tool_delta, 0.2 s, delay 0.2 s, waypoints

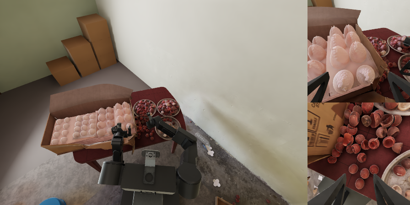R -23 1077 585, -35 92 17, 80 20 56, 46. L -232 920 493, 5 36 93, 100 -1 -5, 99. Camera 1204, 1 78 63, 100 -1 0

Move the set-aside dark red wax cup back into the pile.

R493524459494503498499
